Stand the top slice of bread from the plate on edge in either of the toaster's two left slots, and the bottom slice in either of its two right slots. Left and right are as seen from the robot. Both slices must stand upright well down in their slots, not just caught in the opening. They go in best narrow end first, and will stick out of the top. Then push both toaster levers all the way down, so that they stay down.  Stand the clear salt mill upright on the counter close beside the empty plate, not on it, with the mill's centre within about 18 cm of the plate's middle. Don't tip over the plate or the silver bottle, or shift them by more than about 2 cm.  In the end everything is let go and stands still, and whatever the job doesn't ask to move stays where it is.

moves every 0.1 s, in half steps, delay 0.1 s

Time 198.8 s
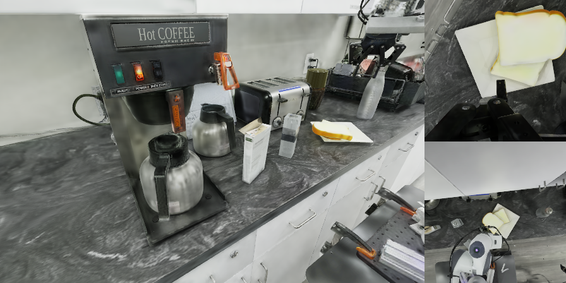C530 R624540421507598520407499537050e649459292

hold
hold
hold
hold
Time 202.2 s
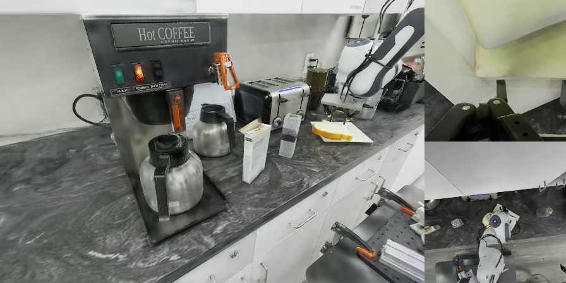C530 R639600460519595524423499564050e641464357

R471514481501474498500
R468514473499468497500
R469512467499462497500
R470506465497462497500
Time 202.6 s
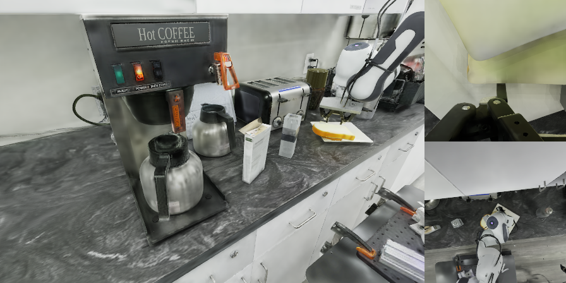C530 R634602458516595526417499555050e641464358

R473500466497466497500
R479494469499470497500
R489490475499478497500
R493486477499482497500
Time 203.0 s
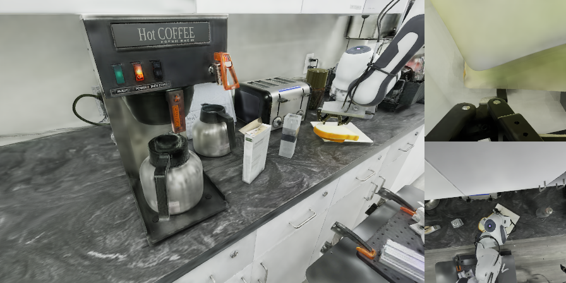C530 R629604455512595528409499542050e640464357

R494486478499484497500
R493484477499482497500
R493486477499482497500
R495486476499482497500
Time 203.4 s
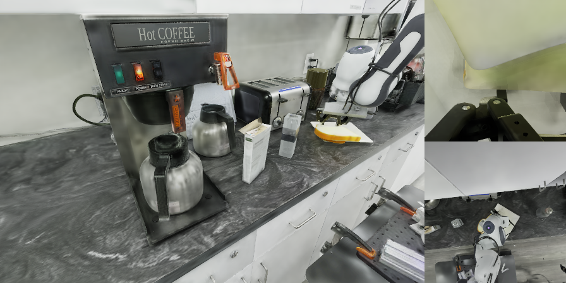C530 R626603453510595529406499535050e640463356

R500486480499488497500
R505488485499492497500
R507490488
R507490490
